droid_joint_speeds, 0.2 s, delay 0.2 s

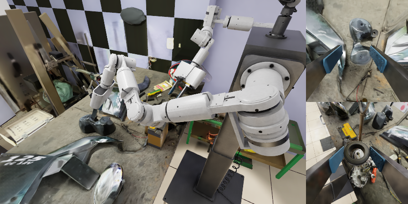R joints 3 100 2 -90 66 57 41, 332 118 218, 27 62 -74, 92 -40 1, 54. L joints -149 -86 139 -63 -20 96 -56, 660 378 154, 36 22 -91, 34 -94 -9, 59. Camera 87 747 696, 41 -67 -62, -86 -51 0

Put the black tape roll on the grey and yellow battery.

[-0.01, -0.04, -0.02, -0.03, -0.01, -0.02, 0.00, 0.85, 0.00, 0.00, 0.00, 0.00, 0.00, 0.00, 0.00, 0.36]
